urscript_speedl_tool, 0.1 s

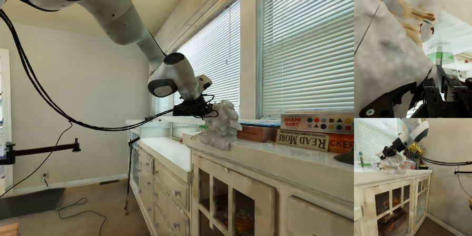R 129 19 817, 41 59 70, -87 0 50, 11. Camera 114, 0 3 100, 100 1 0

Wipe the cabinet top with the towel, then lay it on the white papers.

speedl(in_tool([0.000, 0.003, 0.002, 0.00, 0.00, 0.00]), a=5)
rq_move(255)
